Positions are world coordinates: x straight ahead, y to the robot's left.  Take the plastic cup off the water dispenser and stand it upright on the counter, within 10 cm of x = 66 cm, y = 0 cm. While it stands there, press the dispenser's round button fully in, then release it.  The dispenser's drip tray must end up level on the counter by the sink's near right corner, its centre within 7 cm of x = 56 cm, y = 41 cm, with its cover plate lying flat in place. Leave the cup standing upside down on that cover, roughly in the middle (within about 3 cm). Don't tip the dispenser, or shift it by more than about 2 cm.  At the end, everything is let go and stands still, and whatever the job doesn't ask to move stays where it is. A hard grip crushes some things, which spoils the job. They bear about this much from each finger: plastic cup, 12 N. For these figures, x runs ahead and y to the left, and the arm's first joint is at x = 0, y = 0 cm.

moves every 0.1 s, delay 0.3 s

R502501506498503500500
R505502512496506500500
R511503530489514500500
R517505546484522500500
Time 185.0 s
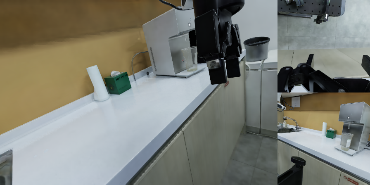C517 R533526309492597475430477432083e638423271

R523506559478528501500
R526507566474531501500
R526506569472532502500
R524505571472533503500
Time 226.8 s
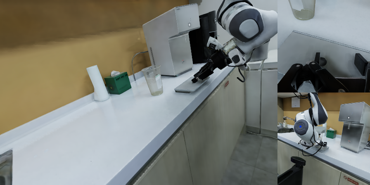C517 R556555417427553543549497587062e602424324

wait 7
R500502500502500499500
R500505500504500498500
R500508500504500498500
R500512500503500498500
R500514496501499497500
R499516493500499496500
R495517484498499493500
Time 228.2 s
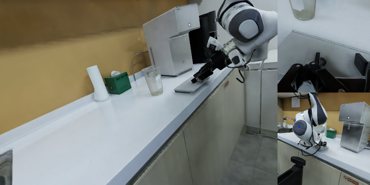C517 R555555417427552545549495587062e601424324

R491518476496498491500
R482520466496498490500
R476521458496498490500
R480520463496498491500
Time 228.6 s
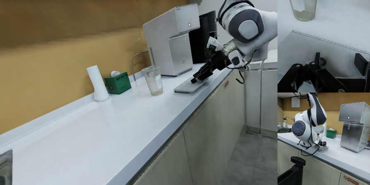C517 R554555416427552545549494587062e601424323

R478519462496498492500
R477518461497499492500e491498491
R473517458497499492500
R469518455497496492500
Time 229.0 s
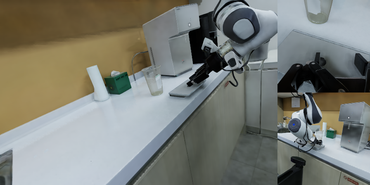C517 R547555409428554543548494587062e600422319

R470520457498495492500
R475521463498495493500
R474522463498495493500
R473521462498494493500e486503500
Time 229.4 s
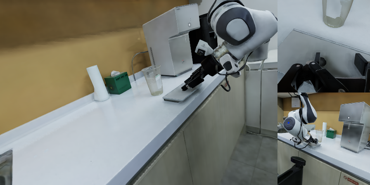C517 R536555399428555542547494588062e598421316

R470523460498493493500
R467522457498491492500
R469523459498491492500
R473525463498492492500
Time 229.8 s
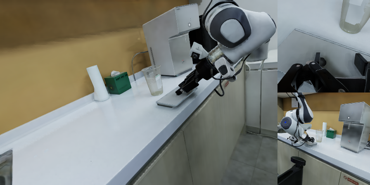C517 R526555392426554539544494590062e596421314

R472525463498492492500
R470525464498491493500
R470525466498491493500
R467524467498491493500
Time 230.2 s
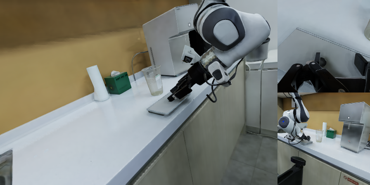C517 R516555382424555534537494593062e594421312

R465526467499490492500
R466526470499490493500
R464527470499489493500
R463528470499488493500
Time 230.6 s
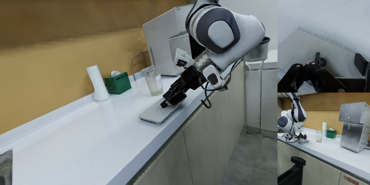C517 R506555372421555527528494596062e592421311

R464530471499488493500
R462532469499487492500e467517516
R453532463499484492500
R454532464499484492500
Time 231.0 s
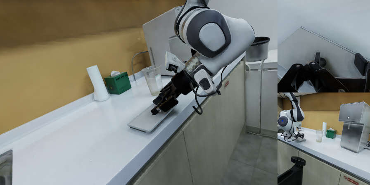C517 R497555366419555521521493598062e588422311

R459533466498485492500
R461535468498486492500
R464535470498487492500
R461537467498487491500e461524516
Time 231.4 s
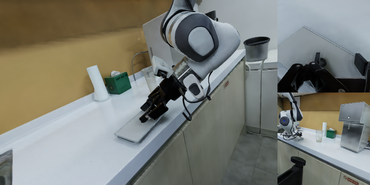C517 R483555356417554510506491599062e584424311

R450539461498485492500
R453539463497487492500
R457538466498488491500e459528514
R451538464498486491500
